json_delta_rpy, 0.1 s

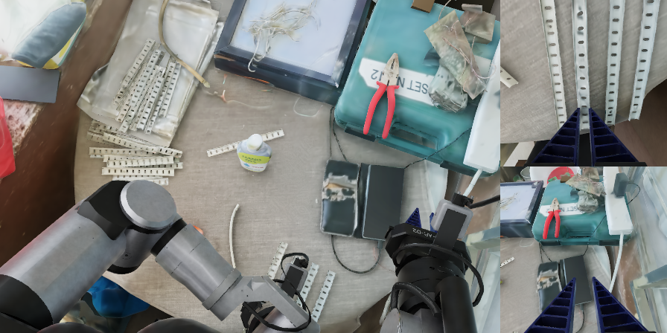R 409 -226 226, 77 7 -64, 9 -100 0, 24. L 156 -72 26, 12 0 -99, -2 -100 -1, 14. Camera 182 -12 1037, 23 10 -97, 40 -92 0

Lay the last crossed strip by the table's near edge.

{"right": {"grip": 0.24}, "left": {"position": {"x": -0.2, "y": 0.3, "z": -2.4}, "grip": 0.00}}
